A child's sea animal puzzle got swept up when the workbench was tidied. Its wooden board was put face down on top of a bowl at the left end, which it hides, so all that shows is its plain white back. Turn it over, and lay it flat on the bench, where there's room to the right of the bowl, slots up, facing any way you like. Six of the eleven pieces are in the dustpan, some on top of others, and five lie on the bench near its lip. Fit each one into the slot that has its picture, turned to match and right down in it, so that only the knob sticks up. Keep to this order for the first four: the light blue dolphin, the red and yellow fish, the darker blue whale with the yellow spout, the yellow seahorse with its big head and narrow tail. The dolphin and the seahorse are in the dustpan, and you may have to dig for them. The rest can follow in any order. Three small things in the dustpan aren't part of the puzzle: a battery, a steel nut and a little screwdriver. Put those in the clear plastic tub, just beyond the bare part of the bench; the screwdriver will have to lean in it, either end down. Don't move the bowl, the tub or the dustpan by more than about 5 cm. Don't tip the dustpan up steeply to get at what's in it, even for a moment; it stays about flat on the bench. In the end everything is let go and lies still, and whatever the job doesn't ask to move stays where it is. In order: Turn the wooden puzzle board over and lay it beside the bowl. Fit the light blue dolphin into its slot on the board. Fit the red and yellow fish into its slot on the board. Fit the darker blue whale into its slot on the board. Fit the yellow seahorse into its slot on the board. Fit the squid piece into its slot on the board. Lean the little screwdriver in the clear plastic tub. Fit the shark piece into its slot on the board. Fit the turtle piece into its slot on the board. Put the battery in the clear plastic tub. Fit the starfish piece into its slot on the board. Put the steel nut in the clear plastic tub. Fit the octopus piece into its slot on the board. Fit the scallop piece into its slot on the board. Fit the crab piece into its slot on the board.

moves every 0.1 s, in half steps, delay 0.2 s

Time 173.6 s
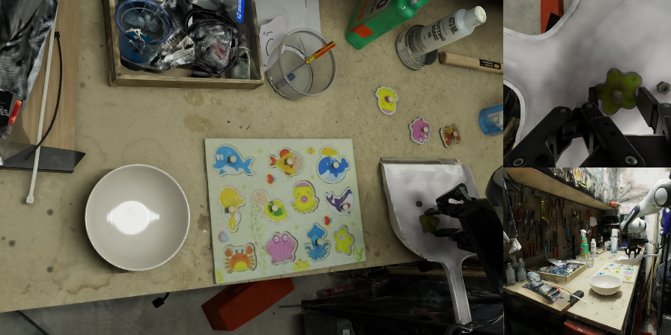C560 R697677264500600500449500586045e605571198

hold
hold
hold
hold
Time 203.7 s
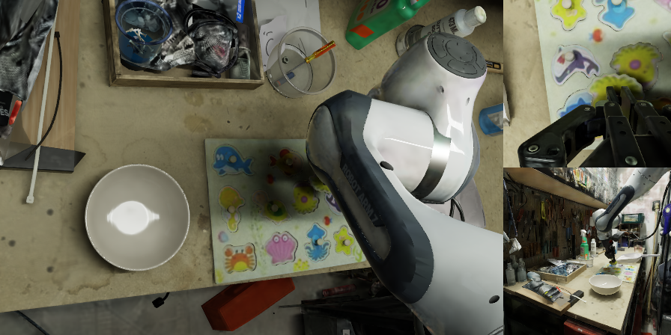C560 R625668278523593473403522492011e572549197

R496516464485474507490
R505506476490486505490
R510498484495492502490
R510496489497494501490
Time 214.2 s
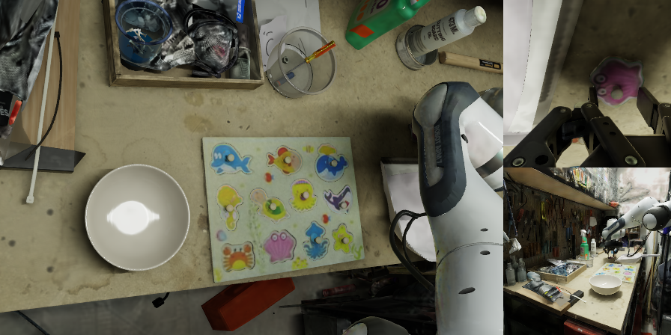C560 R696677311530594513462500592045e601596211

R501500498500500500460
R501500498501500498468
R501500498501500498477
R501500498501500498487
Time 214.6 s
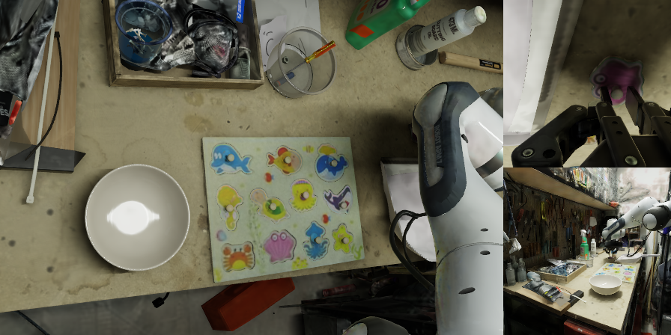C560 R696677311530594513462500592014e601596211

R501500498501500498489
R501500498501500498489
R501500498501500498489
hold
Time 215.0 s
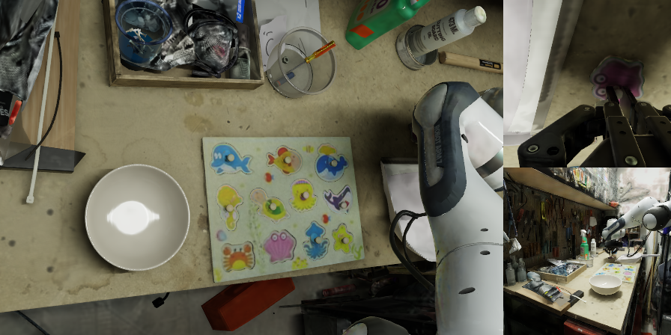C560 R696677312531594513462499592012e601596211

hold
R497500497
R497500497
R492484493
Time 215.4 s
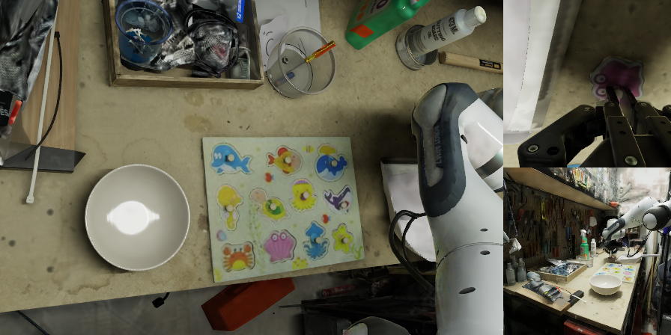C560 R697677312531594514462499592012e601595211

R490468492
R466456477495490502490
R445446465493480502490
R416450444486460503490
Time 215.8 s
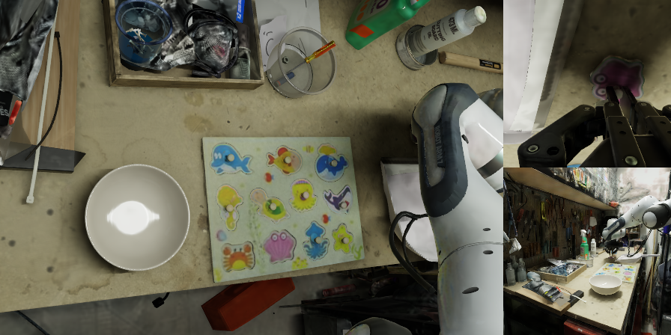C560 R696675311531594514461500592012e600591211

R393454427481444506490
R379464417478430507490
R375468416478422507490
R379472417480416508490
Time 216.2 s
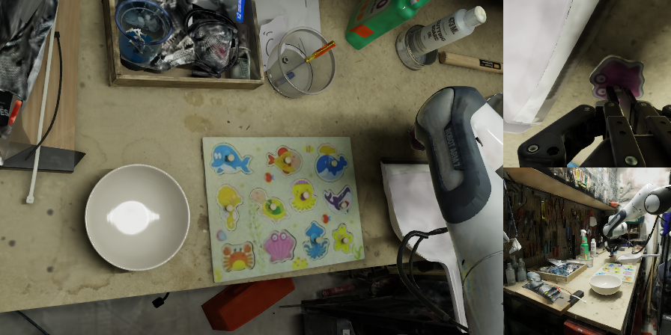C560 R683670303525596514436506576012e594573206

R388472421483414506490
R400472425485412505490
R411472429488410504490
R418472434492410504490
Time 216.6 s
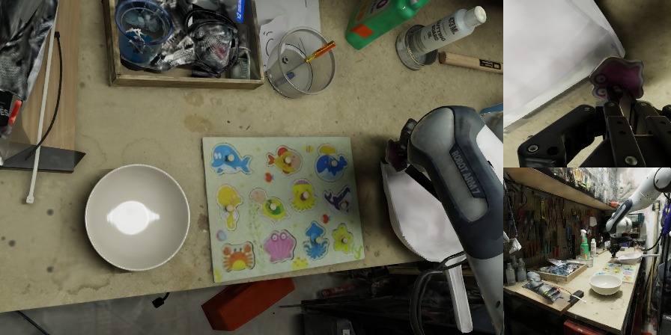C560 R667669294515598513412508546012e590560199

R425474438494410504490
R428474442497410503490
R431474445499410504490
R430474447503412503490
